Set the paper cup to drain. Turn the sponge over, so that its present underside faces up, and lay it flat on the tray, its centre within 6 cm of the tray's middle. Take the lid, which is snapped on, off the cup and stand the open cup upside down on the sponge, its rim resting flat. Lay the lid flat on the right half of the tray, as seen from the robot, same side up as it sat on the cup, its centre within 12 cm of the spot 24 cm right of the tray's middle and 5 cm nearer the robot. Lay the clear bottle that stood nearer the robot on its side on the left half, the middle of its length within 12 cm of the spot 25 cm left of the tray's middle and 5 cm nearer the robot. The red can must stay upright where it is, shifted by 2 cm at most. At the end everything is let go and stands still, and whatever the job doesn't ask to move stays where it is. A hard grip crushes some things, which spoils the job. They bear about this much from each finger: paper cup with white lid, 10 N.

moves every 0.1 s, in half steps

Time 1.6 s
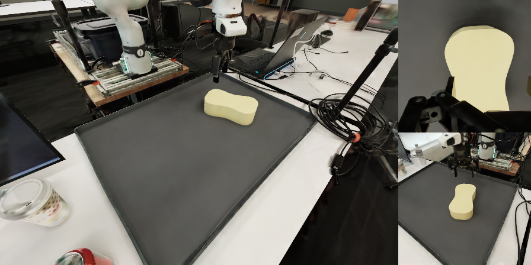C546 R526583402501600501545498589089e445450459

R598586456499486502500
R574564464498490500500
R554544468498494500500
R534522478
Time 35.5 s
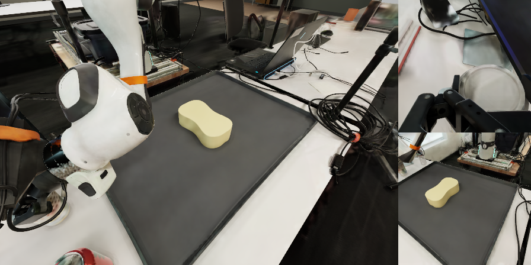C546 R403585282415547478462473588077e443506406

R501530504508500498490
R501530504508500498490
R501530504508500498490
R501530504508500498490
R501530504508500498490
R501530504508500498490
R501530504508500498490
R501530504508500498490
R503524503508500498490
R503520503508500498490
R502504501508500498490
R504490501508500498490
R514470505507500496490
R522450507505500497490
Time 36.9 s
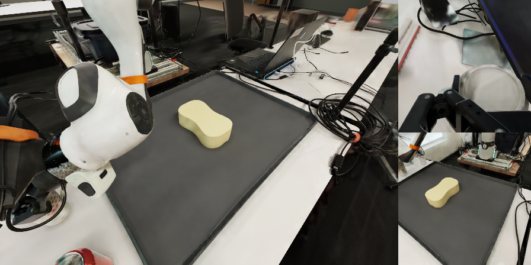C546 R403584282415547479462472588077e443505406

R547438526499500494490
R570434543494500493490
R599448577485500489490
R616466606478502487490
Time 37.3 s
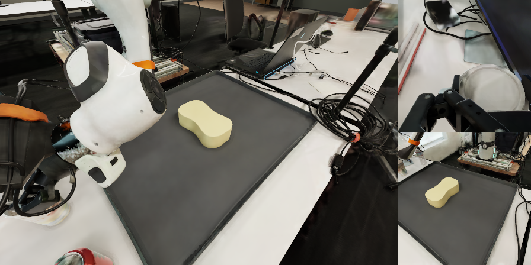C546 R413578285416549476462478590077e447498410

R623488627472500486490
R619502636470498485490
R599530637472498486490
R577548634476498487490
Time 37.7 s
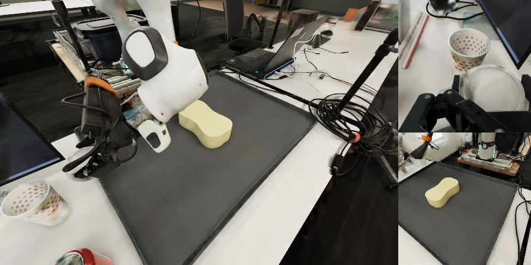C546 R433581303419550470461493592077e456486420

R553576625483498490490
R536596617490498492490
R526604599495498495490
R522604581495498495490
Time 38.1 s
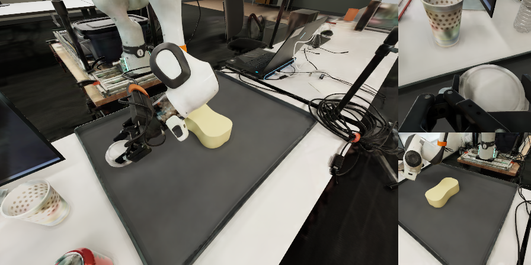C546 R441597321420551468461497592077e461484426

R514590550495496497490
R511580528493496498490
R503560505494498499490
R501544494494498499490
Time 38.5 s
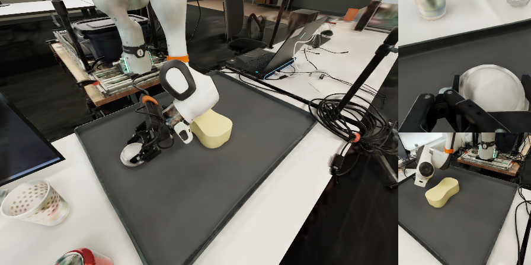C546 R443611330420552468461497592077e465488426

R500524484494498499490
R500510475494498499490
R504500472493496498490
R504496472495496497490
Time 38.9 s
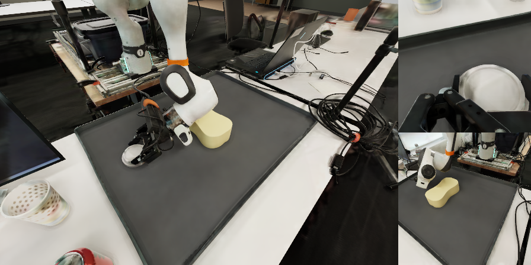C546 R443613331420551468462497592077e465489425

R504498472496496499490
R504498472496496499490
R504496472496496499490
R500498475
R498496482
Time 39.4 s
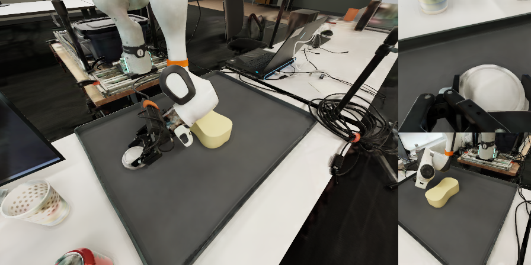C546 R444613328421552467460499592077e465490425

R498498490
R499498496
hold
R500496502
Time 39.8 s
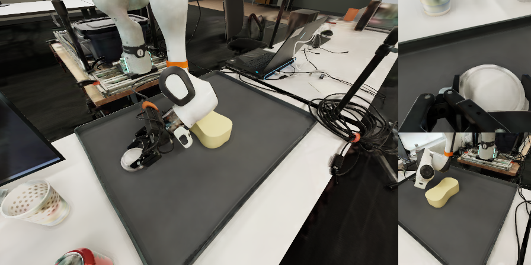C546 R443613327421551466460499592077e466491425

R500496502
R499498502
R499498502
R497498503
R499498502
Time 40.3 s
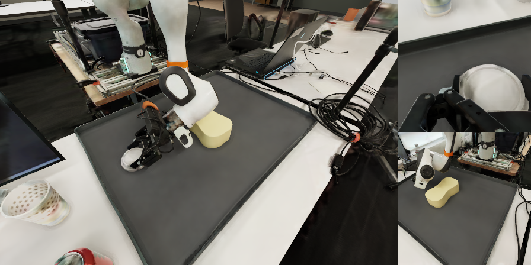C546 R444613327421551466460499592077e466491425

R499498504
R499498504
R499498504
R499498504
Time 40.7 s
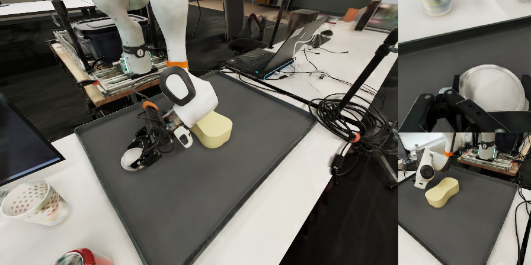C546 R444613327421551466460499592077e466491425

R499498504
R499498504
R499498504500502500514
R499498504500502500512
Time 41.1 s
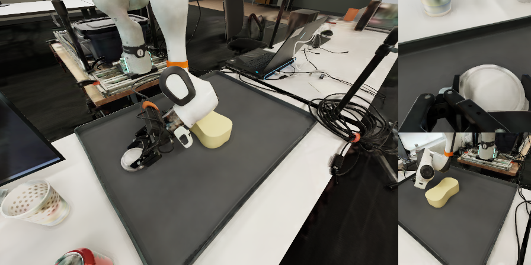C546 R444613327421551466460499592080e466491425

R499498504500502500512
R499496504500502500506
R499490504
R499484504
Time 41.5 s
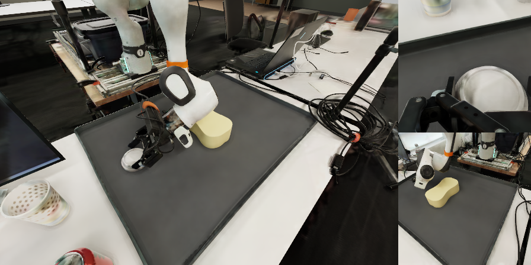C546 R444613326421551466460499592089e466491425

R499468504
R499456504
R494442493500502502500
R488436484499502504500
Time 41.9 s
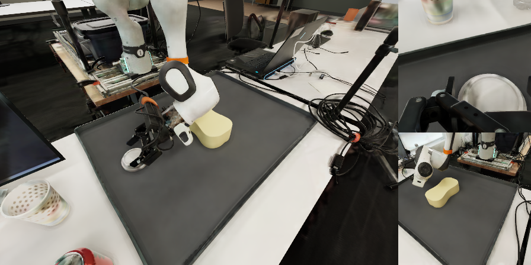C546 R444608325421550466460500592089e465488426

R475438463498504511500
R466444442495506515500
R458456418494506518500
R455466398493508520500
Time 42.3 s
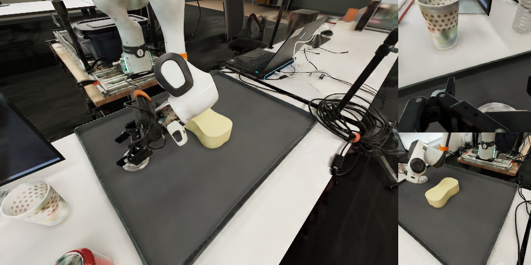C546 R438597318417544467463500593089e464488425

R452478384493508522500
R450488378492508525500
R455500383493506522500
R461510388494506518500
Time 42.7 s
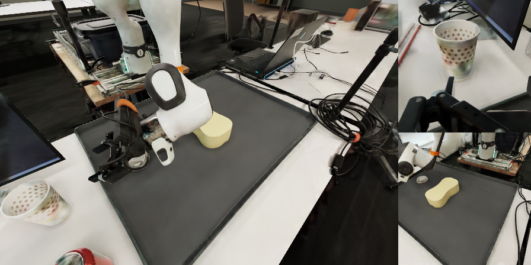C546 R429592304411534469467500594089e462498418

R469518405495504514500
R476524417496502509500
R486526440498500507500
R493524454
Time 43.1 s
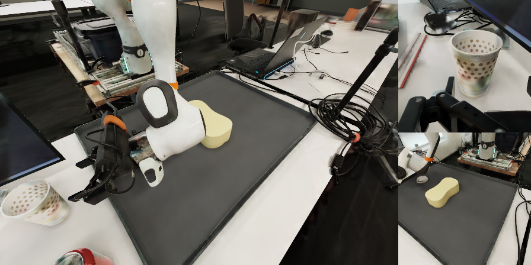C546 R424593293409529469468500595089e459509413

R501520471
R506516482
R507514488
R508514492
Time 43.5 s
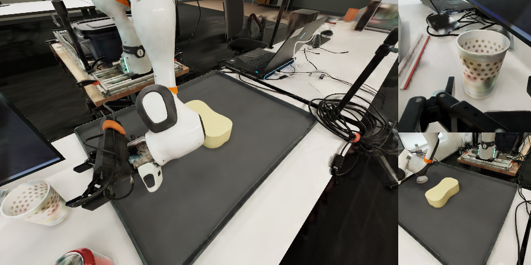C546 R424594291409529469468500595089e458512412

R506514492
R504514493
R502512493
R501510496
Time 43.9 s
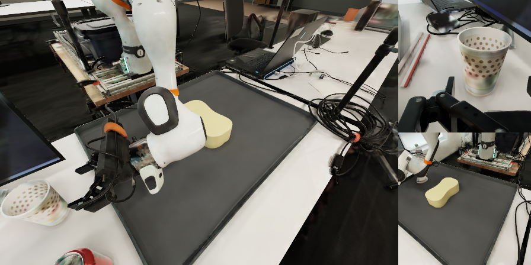C546 R424595291409529469468500595089e458514412

R499504496
hold
hold
hold
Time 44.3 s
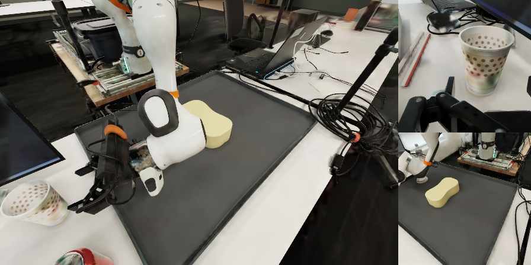C546 R424596290409528469468500595089e458516411

hold
hold
hold
hold
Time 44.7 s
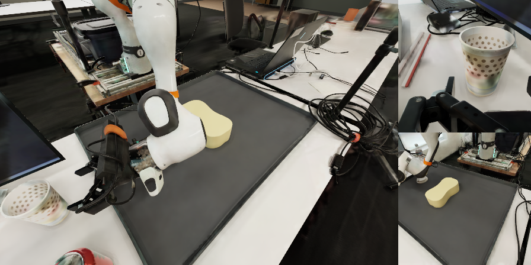C546 R424596290409528469468500595089e458516411

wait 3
R494504501
R489506498
R475516492
R461526485
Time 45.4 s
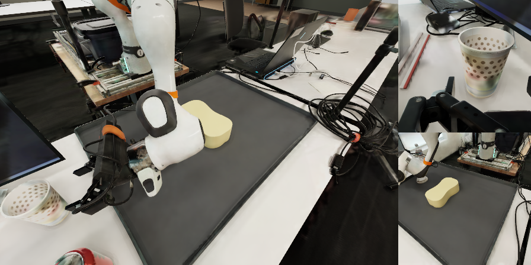C546 R422596290409528470469500595089e457516411

R451534477
R447538469
R452536462
R458532461500494498500
